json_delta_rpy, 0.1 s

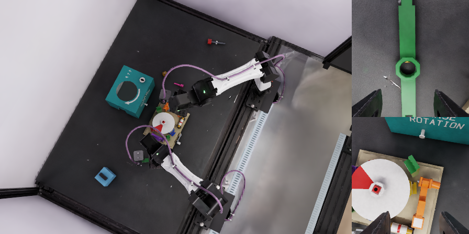R 338 -8 177, 49 14 -86, 22 -98 -4, 38. L 320 224 64, 22 11 -97, 49 -87 1, 42. Camera 192 275 1369, 9 -20 -98, -90 -43 0

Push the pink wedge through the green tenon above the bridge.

{"right": {"position": {"x": 1.6, "y": -10.2, "z": 1.1}, "rotation": {"roll": -0.2, "pitch": 0.8, "yaw": -0.7}, "grip": 0.45}, "left": {"position": {"x": -0.1, "y": -0.2, "z": 0.4}, "grip": 0.49}}
